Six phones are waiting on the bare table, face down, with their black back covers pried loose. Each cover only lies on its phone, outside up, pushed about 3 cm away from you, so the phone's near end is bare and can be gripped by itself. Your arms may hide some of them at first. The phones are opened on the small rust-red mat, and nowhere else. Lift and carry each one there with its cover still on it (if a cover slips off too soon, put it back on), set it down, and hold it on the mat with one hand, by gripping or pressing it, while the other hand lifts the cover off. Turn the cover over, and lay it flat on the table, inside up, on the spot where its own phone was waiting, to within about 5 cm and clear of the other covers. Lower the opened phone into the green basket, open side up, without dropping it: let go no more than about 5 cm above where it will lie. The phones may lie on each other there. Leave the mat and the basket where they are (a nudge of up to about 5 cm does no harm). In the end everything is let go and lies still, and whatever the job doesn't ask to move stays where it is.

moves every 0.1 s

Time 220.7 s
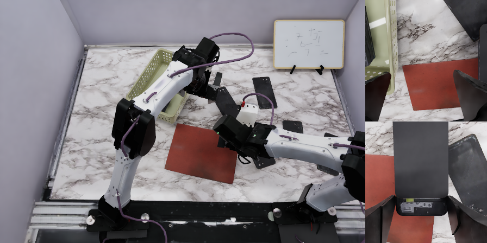C561 R540718353508574567598505483076 L512703390514592536595498467092

R478495482503508492490 L506498481499494501500
R484495485503506493490 L502498484499494501500
R486497486503507493490 L503502483499494501500
R488498486504507492490 L503507483499494501500
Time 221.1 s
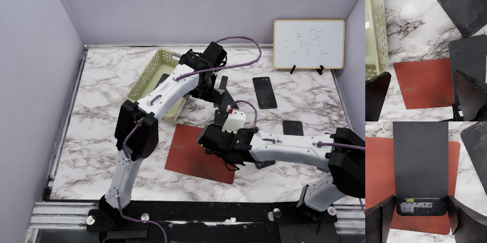C561 R530718347508575566598506482076 L516704385514593535595498468092

R481499483504507491490 L504511481499494501500
R485498486505505491490 L503507487500494500500
R488502487505505491490 L507508489502494499500
R492505489506505490490 L510510490503494499500
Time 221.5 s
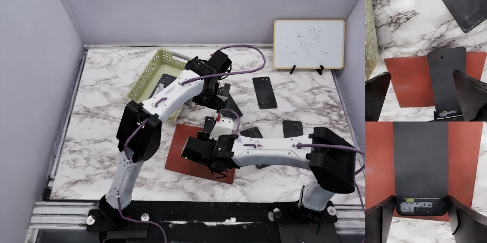C561 R519720341508576565598507480076 L518709381511594532595499470092

R491507490506505490490 L511515488502494499500
R491511490506503490490 L510517488502494499500
R497510493506503491490 L509516490502494499500
R502508498506504491490 L506516493502494499500
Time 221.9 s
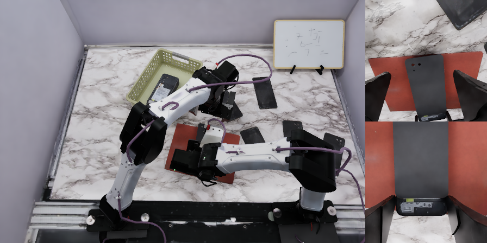C561 R512725336509576564598506479076 L523715376511594532596499471092

R505505500506503491490 L504513496502494499500
R506503502507502491490 L501512497502494500500
R509502503507502490490 L500512497501494500500
R510501504507501490490 L499513496500495501500
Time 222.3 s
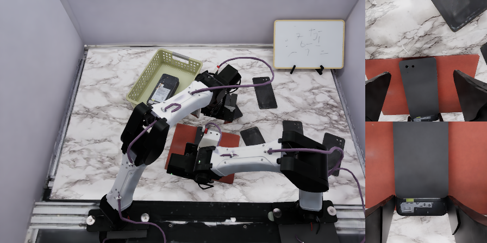C561 R511728335511576564597506477076 L525717376512594533596498473092

R510501505507501491490 L498515496500495501500
R510501505506501491490 L497515496500495501500
R510503505506501491490 L497517496500496502500
R510504505506501491490 L496516497500496502500
